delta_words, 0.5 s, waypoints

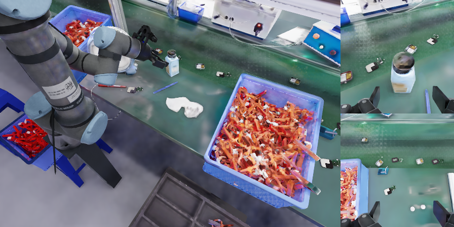R 630 289 143, 25 89 39, 85 -1 -53, 88. L -34 564 696, 62 65 44, 55 4 -84, 87. Camera 698, 0 82 57, 100 0 0

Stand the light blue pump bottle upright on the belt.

L right 22 down 22 away 17 ccw 2
